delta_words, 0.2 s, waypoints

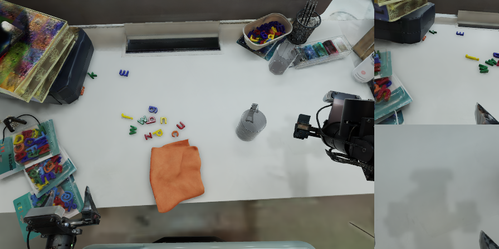R 359 604 231, 14 84 52, 97 -2 -24, 87. L -300 638 64, -9 20 98, 99 -3 10, 88. Camera 755, 0 93 37, 100 0 0

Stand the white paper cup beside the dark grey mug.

R right 60 near 10 tipaway 3 cw 6 tipright 1 open 1 L right 0
